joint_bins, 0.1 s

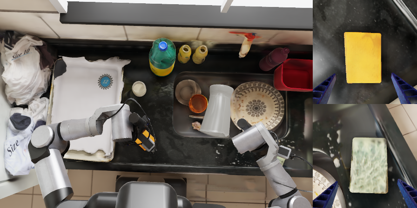R joints -12 -77 16 -115 -49 109 49, 221 -526 209, -20 -58 -79, -94 33 0, 94. L joints -67 42 -54 -112 81 92 141, 274 35 217, -17 -19 -97, -75 66 0, 90. Camera 262 -44 1442, 12 1 -99, 4 -100 0

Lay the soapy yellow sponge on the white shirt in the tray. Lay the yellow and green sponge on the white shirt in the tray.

129 130 129 135 129 125 129 229 130 126 125 128 124 125 128 221
